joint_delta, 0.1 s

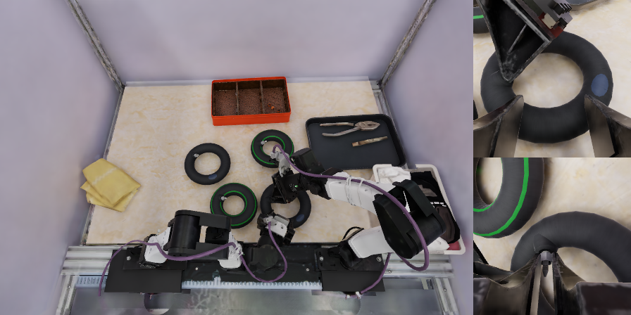R joints 32 81 33 -7 -31 2, 194 -78 51, 13 70 -70, 67 -58 -46, 12. L joints -94 123 41 70 -65 -12, 125 -100 54, 88 -47 -10, -47 -88 2, 65. Camera -160 10 979, 48 4 -88, 1 -100 -4

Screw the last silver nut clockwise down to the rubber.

R437550498502460861488 L499514484456516494499
